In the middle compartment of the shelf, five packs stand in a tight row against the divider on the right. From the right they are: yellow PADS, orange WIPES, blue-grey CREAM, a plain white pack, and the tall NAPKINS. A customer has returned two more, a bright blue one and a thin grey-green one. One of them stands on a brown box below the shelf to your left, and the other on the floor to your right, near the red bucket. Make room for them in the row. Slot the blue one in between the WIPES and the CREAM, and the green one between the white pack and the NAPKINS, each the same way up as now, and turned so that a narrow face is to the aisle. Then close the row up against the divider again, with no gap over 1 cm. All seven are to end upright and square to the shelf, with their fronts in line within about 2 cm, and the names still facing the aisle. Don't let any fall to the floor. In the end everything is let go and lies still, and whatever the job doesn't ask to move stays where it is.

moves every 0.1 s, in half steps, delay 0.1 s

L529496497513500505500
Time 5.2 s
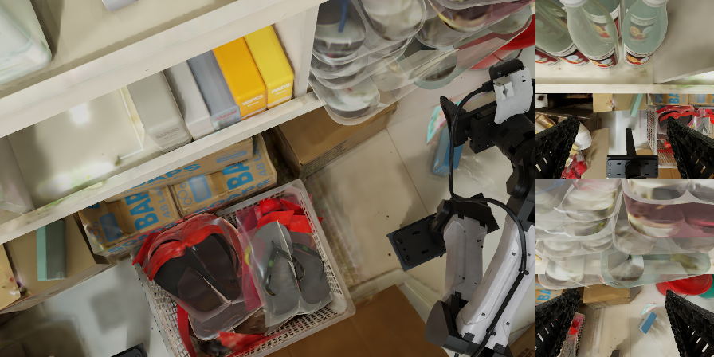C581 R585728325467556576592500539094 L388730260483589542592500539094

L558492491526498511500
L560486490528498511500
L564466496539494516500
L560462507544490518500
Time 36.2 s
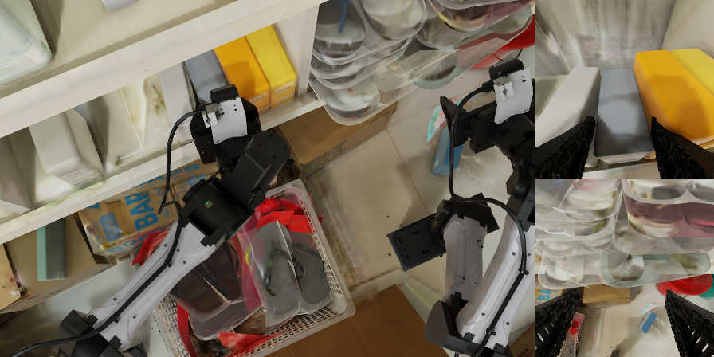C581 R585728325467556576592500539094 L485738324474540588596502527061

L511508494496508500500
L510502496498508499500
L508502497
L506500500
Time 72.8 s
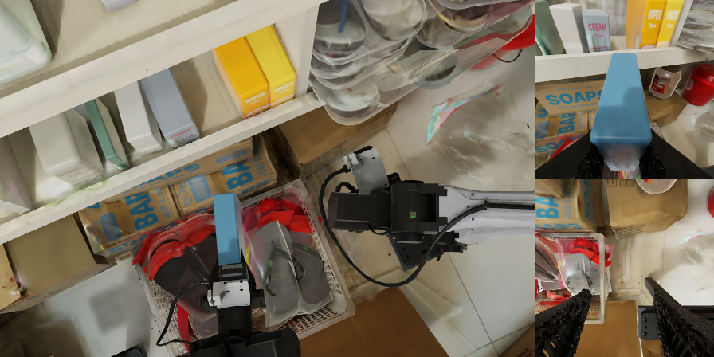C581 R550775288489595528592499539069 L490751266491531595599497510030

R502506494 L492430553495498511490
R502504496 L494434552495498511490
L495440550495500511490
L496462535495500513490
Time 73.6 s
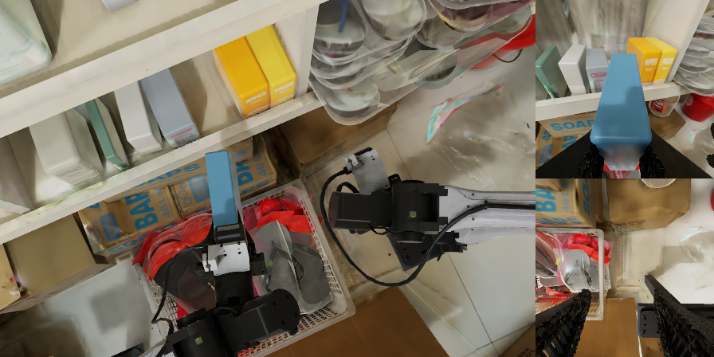C581 R550776287489596526592500539069 L489730278488529595599496514030

L507504526491502511490
L508510523491502511490
L506512522491502511490
L506510522494502510490
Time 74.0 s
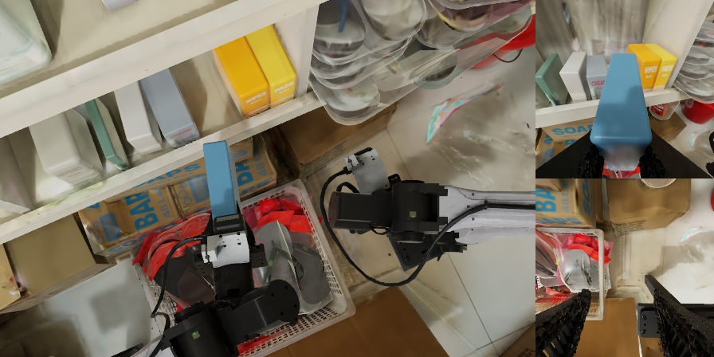C581 R550776287489596526592500539069 L489727280487530595599497514030

L506510522494502510490
L506510522494502510490
L508512518493502508490
L508516516493502508490
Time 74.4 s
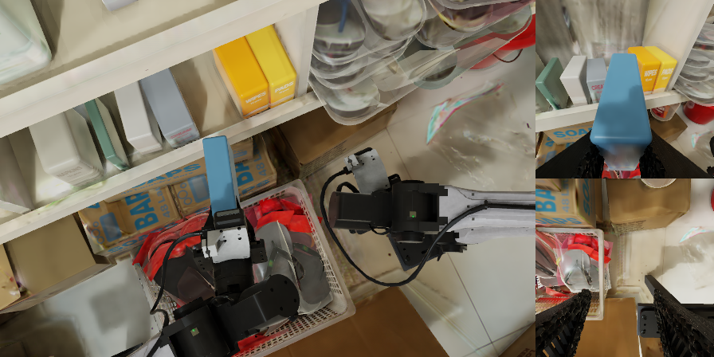C581 R550776287489596526592500539069 L489725281487530595599498514030

L507522514493502508490
L507524514493502508490
L507524514493500508490
L506524513494500509490
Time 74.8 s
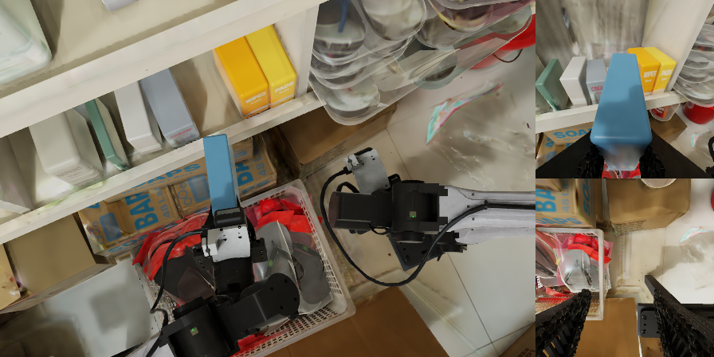C581 R550776287489596526592500539069 L490726282487531594599499514030

L506520511495500507490
L502512505
L501504503
hold
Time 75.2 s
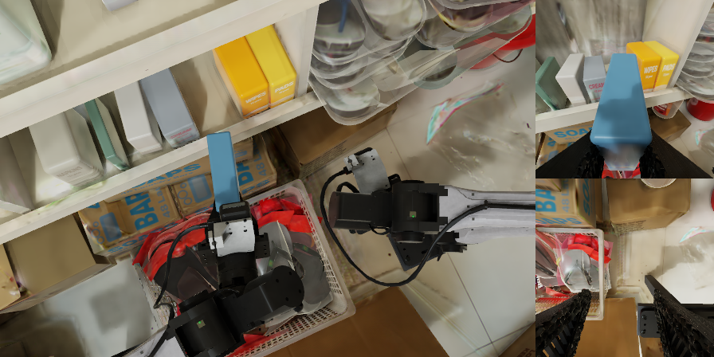C581 R550776287489596526592500539069 L490728283486532594599502514030

hold
hold
L496502531500496500490
L493506560500490500490
L492504572501488498490
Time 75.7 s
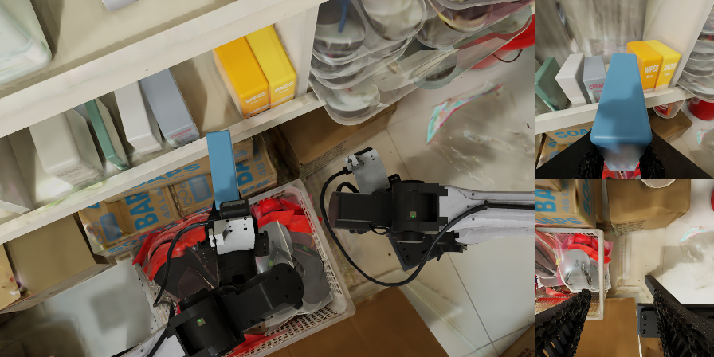C581 R550776287489596526592500539069 L488730288481533592598505518030

L498500579504488495490
L504494580505490493490
L506488576508490490490
L504490581508488490490
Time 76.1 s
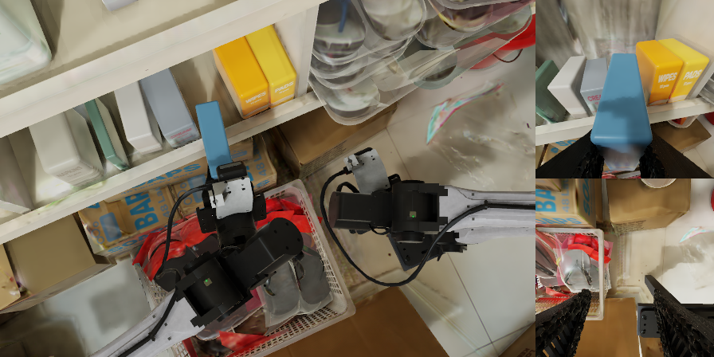C581 R550776287489596526592500539069 L486732301474534590596506526030

L499492582507486492490
L503490562506490491490
L497492559506492491490
L491494559505494493490
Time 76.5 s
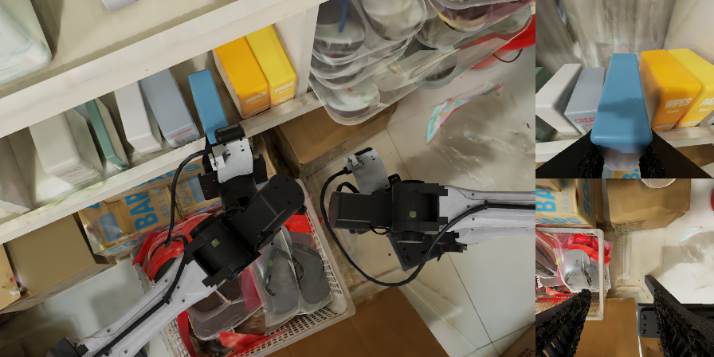C581 R550776287489596526592500539069 L485732312468533589594505532030

L488496566505494493490
L485500569505492493490
L490504563505494493490
L495502556507494494490
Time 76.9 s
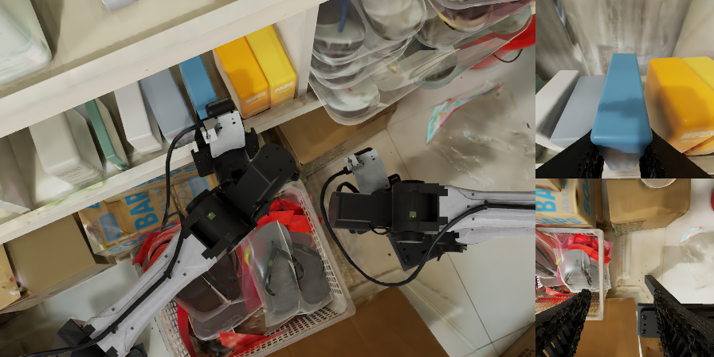C581 R550776287489596526592500539069 L480734322462534586592506538030

L503514536507498494490
L509522521507500492490
L513520510507502492490
L514528503507502494490
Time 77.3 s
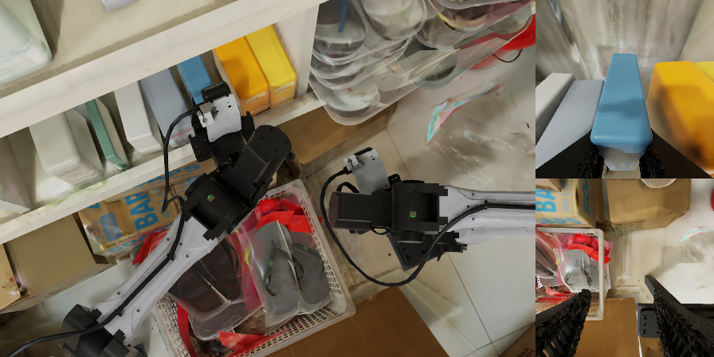C581 R550776287489596526592500539069 L480736325461533586592505539030

L510530502504502495490
L511530500504502495490
L511524500505502493490
L511518500505502493490
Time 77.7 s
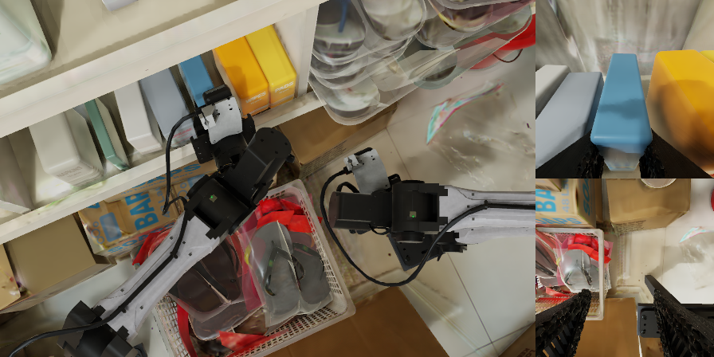C581 R550776287489596526592500539069 L480741325461533586592505539030

L511518500505502493490
L512518498505502493490
L512522498505502493490
L510518497504502495490
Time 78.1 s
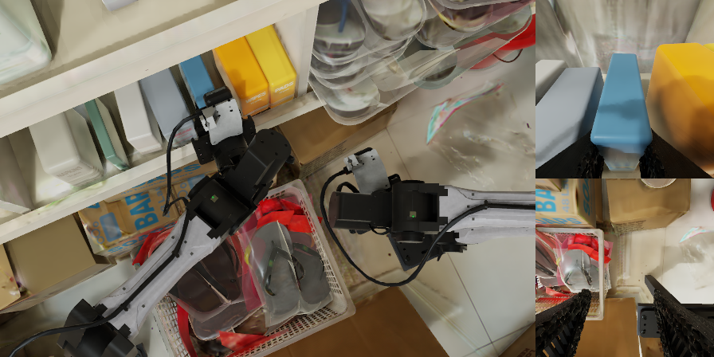C581 R550776287489596526592500539069 L480743325461533586592505539030

L512512498505502493490
L510510497504502495490
L510510496
L510510496
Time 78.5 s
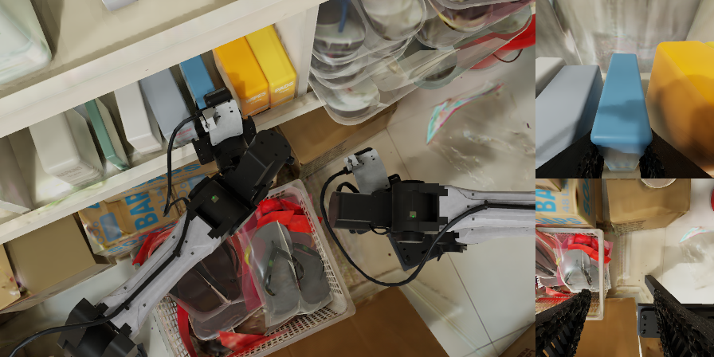C581 R550776287489596526592500539069 L480743326462533586592504539030

L509510495
L506510496
L504508495
L504506495
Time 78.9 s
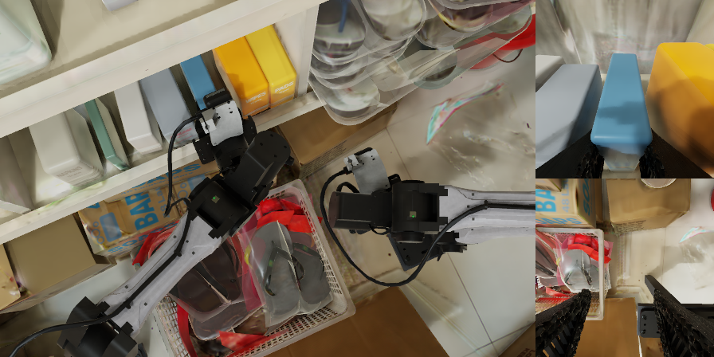C581 R550776287489596526592500539069 L480743326462531587592501540030

L502506494
L502506494
L502506494
L502506494
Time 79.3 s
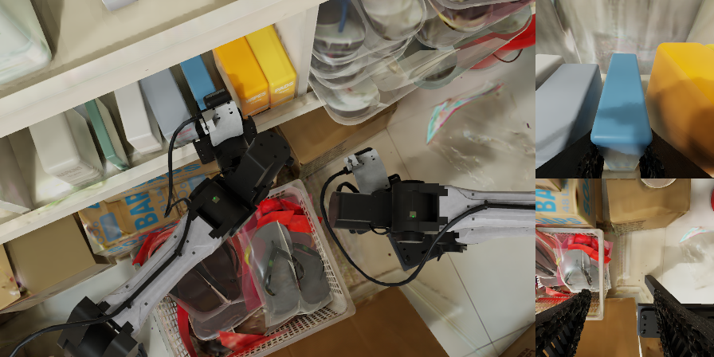C581 R550776287489596526592500539069 L480743326462531587592501540030

L502504494
L502504494
L502504494
L502504496
L502504496
L502504496
L503504499
L503504499
